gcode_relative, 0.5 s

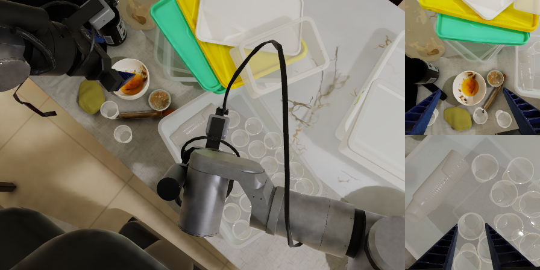R 310 35 43, 38 16 -91, 39 -92 0, 46. L 345 312 178, 55 -16 -82, -27 -96 1, 103. Camera 186 -15 821, 19 13 -97, 57 -82 0

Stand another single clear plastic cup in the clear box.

T1 G91 G1 X1.8 Y-51.8 Z51.1 A-1.0 B2.4 C-2.0 S46.7
